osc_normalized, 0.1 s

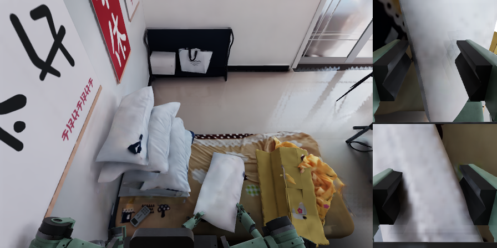R 390 -431 99, 88 35 -34, -35 -1 -94, 43. L 314 -167 120, 60 -65 -47, 37 -29 88, 41. Camera -109 -61 1609, 65 0 -76, 0 -100 0

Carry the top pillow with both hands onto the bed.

[-0.012, -0.016, -0.012, 0.004, 0.003, 0.002, -1.00, 0.002, 0.004, 0.013, 0.001, -0.006, -0.003, -0.98]
